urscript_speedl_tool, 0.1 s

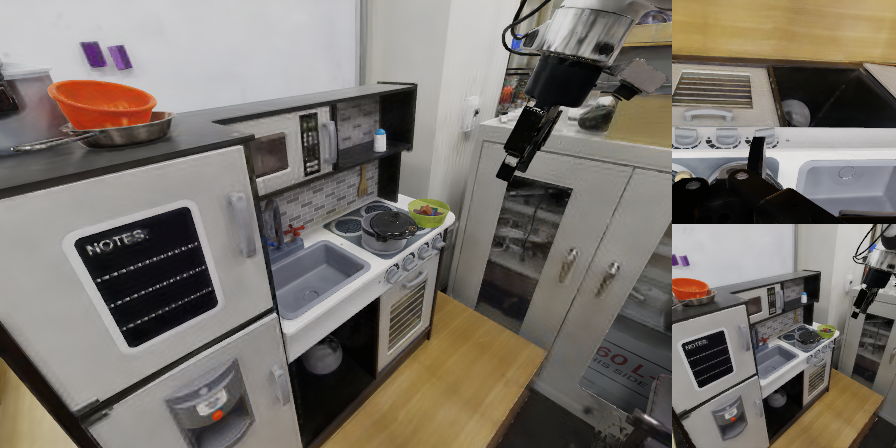R 273 187 473, -24 97 4, -66 -14 -74, 88. Camera 530, -2 49 87, 100 4 0

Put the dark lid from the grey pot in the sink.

speedl(in_tool([-0.214, -0.062, 0.175, 0.20, -0.23, 0.08]), a=5)
rq_move(0)
